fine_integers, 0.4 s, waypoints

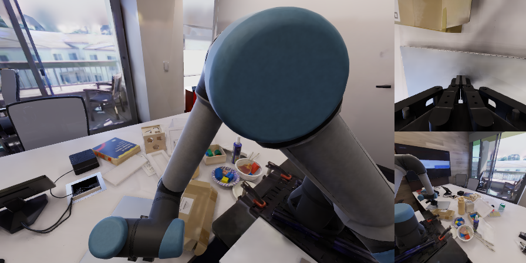R 436 -362 42, -31 -35 -88, 67 58 -47, 1. Camera 516 -1 651, -58 -66 -47, -76 65 3
43588,-36151,4216,-11841,-26596,6897,107

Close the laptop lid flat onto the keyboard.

43535,-36085,3922,-11841,-26594,6872,2
